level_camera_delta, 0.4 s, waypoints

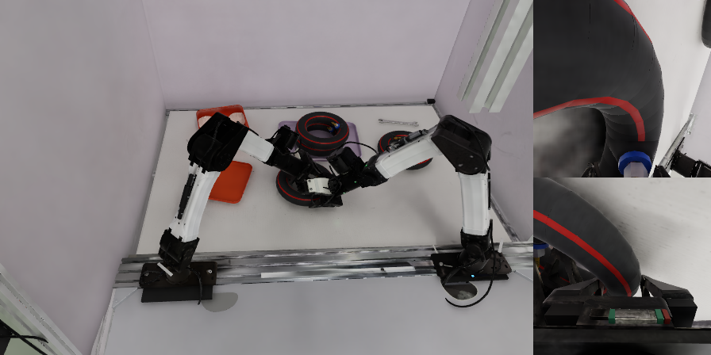R 142 909 810, -65 74 19, 15 37 -92, 43. L 168 895 889, 79 61 6, 60 -79 12, 31. Camera 939, 0 71 71, 100 0 0

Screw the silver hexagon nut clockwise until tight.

R503504498498500498489 L501495500501500499501
